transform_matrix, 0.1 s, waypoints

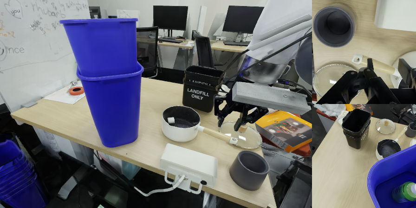R 397 104 170, 12 -2 -99, 80 59 8, 45. Camera 260 508 465, 66 -54 -53, -62 -78 2
matrix: -0.588 0.800 0.118 0.397 0.804 0.594 -0.020 0.104 -0.086 0.083 -0.993 0.170; gripper: 0.045

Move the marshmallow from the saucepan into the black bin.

matrix: -0.808 0.539 0.237 0.489 0.546 0.837 -0.042 0.093 -0.221 0.096 -0.971 0.171; gripper: 0.046
